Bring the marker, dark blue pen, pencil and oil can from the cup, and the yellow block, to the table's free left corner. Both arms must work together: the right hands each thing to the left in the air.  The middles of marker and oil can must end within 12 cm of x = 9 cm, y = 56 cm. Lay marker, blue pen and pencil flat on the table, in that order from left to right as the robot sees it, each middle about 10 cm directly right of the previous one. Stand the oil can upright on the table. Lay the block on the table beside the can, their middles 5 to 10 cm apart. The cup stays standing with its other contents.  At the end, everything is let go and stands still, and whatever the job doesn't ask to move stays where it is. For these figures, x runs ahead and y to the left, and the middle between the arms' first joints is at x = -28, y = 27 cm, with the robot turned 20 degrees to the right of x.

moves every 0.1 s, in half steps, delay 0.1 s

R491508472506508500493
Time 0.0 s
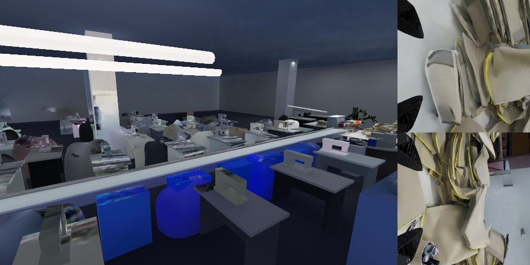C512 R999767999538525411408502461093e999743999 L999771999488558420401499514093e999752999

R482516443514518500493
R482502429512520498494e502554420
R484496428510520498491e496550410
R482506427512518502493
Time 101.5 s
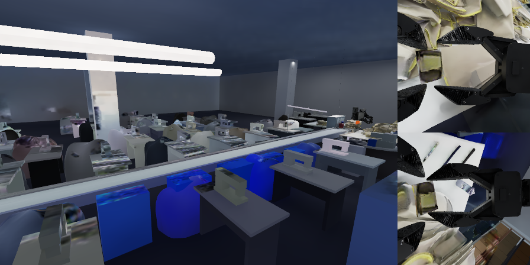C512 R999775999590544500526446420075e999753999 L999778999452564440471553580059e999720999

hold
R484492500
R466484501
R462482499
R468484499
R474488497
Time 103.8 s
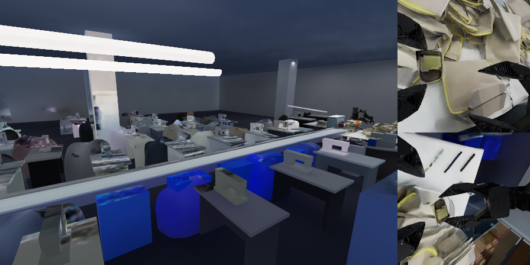C512 R999769999590544500526446420076e999747999 L999775999460556428447550569059e999722999

L615514471503434530490e474520511
L626528485505430530490e472520511
L626546507509428530490e470522511
L621562531515430528490e468522511
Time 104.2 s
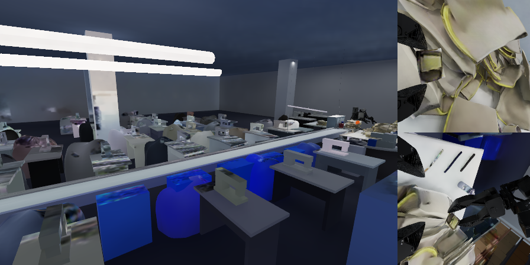C512 R999769999590544500526446420076e999747999 L999779999487552416412532534059e999726999

L603574553519434527490e468522509
L584580568521438525490e468522509
L558582578525446525490e468520507
L536580583525452523490e470520503
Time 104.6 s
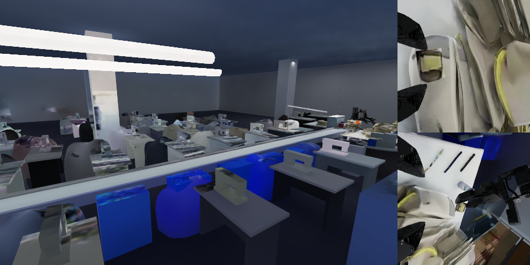C512 R999769999590544500526446420076e999747999 L999795999515565425401512491059e999730999

L516568578523460521490e472518503
L498560572523470519490e476516503
L494544558520478515490e482514502
L491530542514486510490e484510502
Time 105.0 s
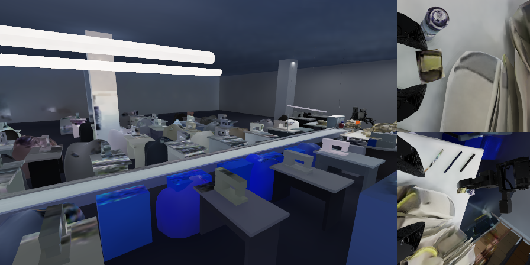C512 R999769999590544500526446420076e999747999 L999809999522580444406502466059e999733999

L493516524508492506490e490506502
L496506508e494502502
hold
hold
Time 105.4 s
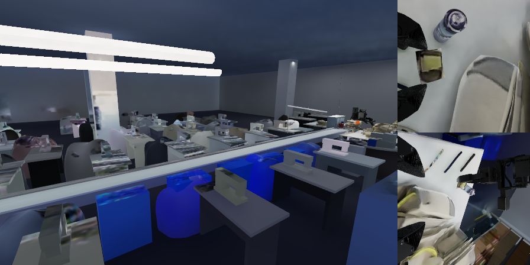C512 R999769999590544500526446420076e999747999 L999812999522583449408500461059e999735999

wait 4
L500510496
L502520492
L502524490
L502524488502500502490
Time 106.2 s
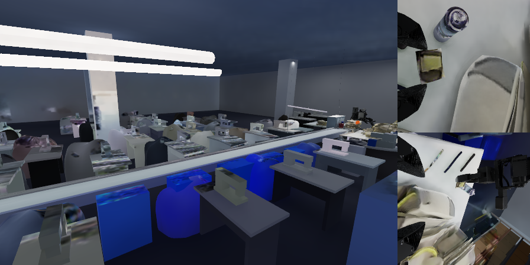C512 R999769999590544500526446420076e999747999 L999815999522583449408500460059e999736999

L502524488
L504522488502502500490
L504524488
L504524486502500500490
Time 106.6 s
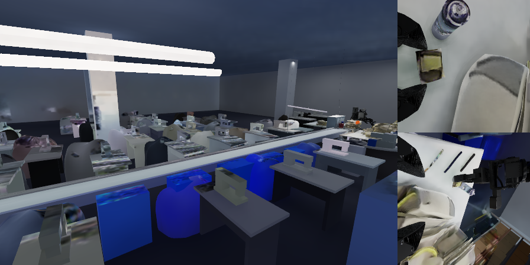C512 R999769999590544500526446420076e999747999 L999820999521584450408500461059e999738999

L502524490
L502522490
L502522492
L502520492
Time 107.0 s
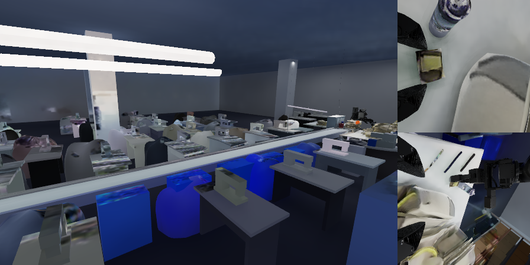C512 R999769999590544500526446420076e999747999 L999824999521584451408500460059e999741999

L500516496
L500512498
L500506500502502500514
L500502500502502500514
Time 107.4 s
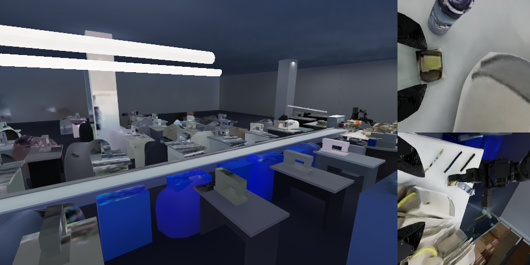C512 R999769999590544500526446420076e999747999 L999827999521585451408500460059e999741999

L500498498500500500512
L500500500500500500506
hold
hold
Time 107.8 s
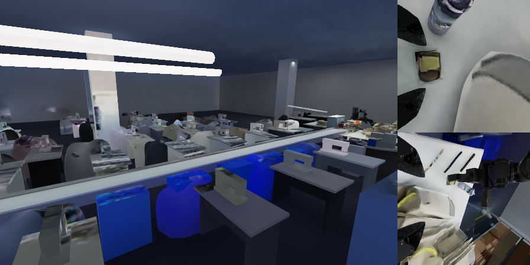C512 R999769999590544500526446420076e999747999 L999828999521585451408500461072e999741999

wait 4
L500490502
L498480506
L498474508
L498476508
